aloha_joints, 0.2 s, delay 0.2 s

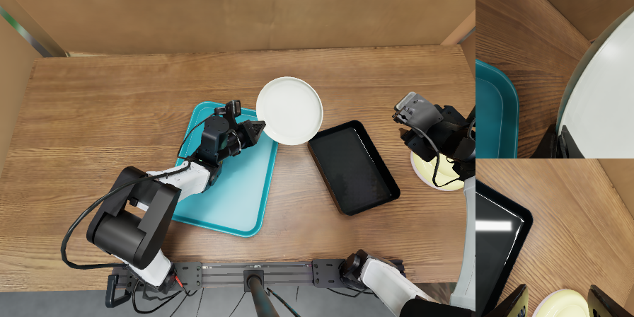R joints -24 74 71 -50 -14 -69, 327 -355 248, 65 -4 -76, 58 -63 52, 41. L joints -26 107 44 42 23 -53, 400 -22 121, 60 -73 -32, -20 -52 83, 3. Camera 66 36 788, 33 1 -94, -2 -100 -2
[-0.457, 1.862, 0.773, 0.724, 0.394, -0.924, 0.03, -0.428, 1.284, 1.232, -0.878, -0.244, -1.207, 0.45]

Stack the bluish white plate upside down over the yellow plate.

[-0.432, 2.040, 0.944, 0.919, 0.469, -0.880, 0.00, -0.237, 1.446, 1.500, -1.036, -0.233, -0.928, 0.45]
